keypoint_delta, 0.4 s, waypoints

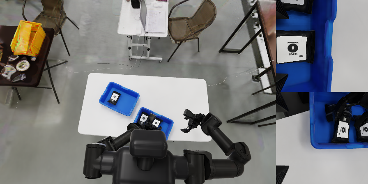R 376 1372 261, -41 91 1, 41 18 90, 104. L 165 1477 287, 40 84 36, 86 -20 -47, 104. Camera 1507, 1 93 37, 100 -1 0

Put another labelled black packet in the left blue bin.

R500500500501501504498500495 L507508504460509524538490480
